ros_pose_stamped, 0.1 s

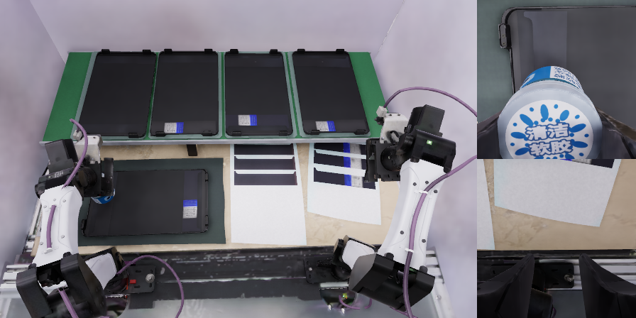R 179 -370 223, 43 -1 -90, -2 -100 0, 41. L 238 361 99, 54 0 -84, -2 -100 -2, 67. Camera -180 19 963, 49 -6 -87, -6 -100 3
right_pose: {position: {x: 0.1788, y: -0.3698, z: 0.2235}, orientation: {x: 0.976, y: -0.011, z: 0.219, w: 0.005}}
right_gripper: {position: 0.0406}
left_pose: {position: {x: 0.2376, y: 0.3611, z: 0.0985}, orientation: {x: -0.959, y: 0.011, z: -0.282, w: 0.005}}
left_gripper: {position: 0.0667}

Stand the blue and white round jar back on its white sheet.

right_pose: {position: {x: 0.1785, y: -0.3696, z: 0.2237}, orientation: {x: 0.976, y: -0.010, z: 0.219, w: 0.005}}
right_gripper: {position: 0.0401}
left_pose: {position: {x: 0.2457, y: 0.3101, z: 0.1133}, orientation: {x: -0.961, y: -0.047, z: -0.272, w: 0.017}}
left_gripper: {position: 0.0303}
